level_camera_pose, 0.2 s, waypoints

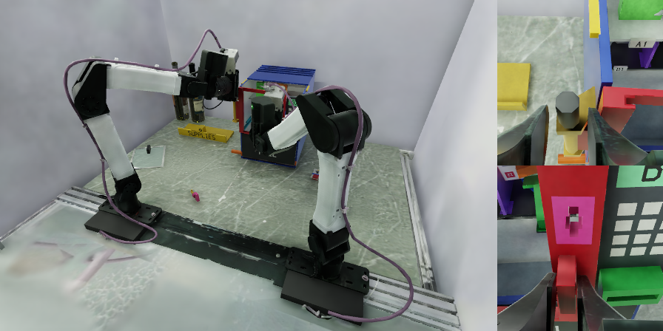R 100 410 855, 39 2 92, 92 0 -39, 10. L -55 341 934, 33 23 92, 94 0 -33, 23. Camera 627, 0 58 82, 100 0 0
R525603464539502592592500461010 L486585484533523592594500467023

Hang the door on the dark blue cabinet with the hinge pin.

R525603465536502593593500464000 L486586484532524592594500467023
